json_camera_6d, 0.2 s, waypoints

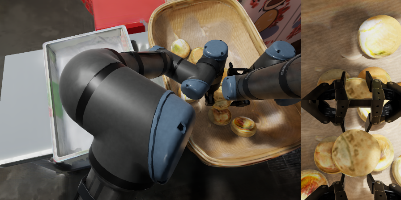R 354 -3 917, -16 48 86, 3 -87 49, 48. L 248 -5 920, 15 49 86, 4 -87 49, 45. Camera 894, -1 -45 -89
{"right": {"position": [0.354, -0.003, 0.917], "rotation": [-0.986, -0.109, -0.127, 0.033, -0.870, 0.491], "gripper": 0.048}, "left": {"position": [0.248, -0.005, 0.920], "rotation": [-0.988, 0.038, 0.148, 0.040, -0.873, 0.486], "gripper": 0.045}}

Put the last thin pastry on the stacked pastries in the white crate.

{"right": {"position": [0.354, -0.016, 0.895], "rotation": [-0.986, -0.110, -0.127, 0.034, -0.872, 0.489], "gripper": 0.048}, "left": {"position": [0.250, -0.019, 0.896], "rotation": [-0.986, 0.032, 0.162, 0.051, -0.873, 0.485], "gripper": 0.045}}
